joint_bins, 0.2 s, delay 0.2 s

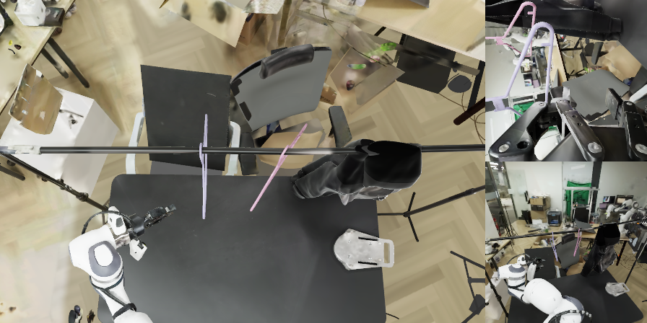R joints 16 18 20 -88 -75 93 17, 687 138 545, 51 -78 -36, -15 33 -93, 50. Camera 464 -125 1926, 29 1 -96, 5 -100 0

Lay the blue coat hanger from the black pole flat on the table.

130 130 124 124 114 127 131 147
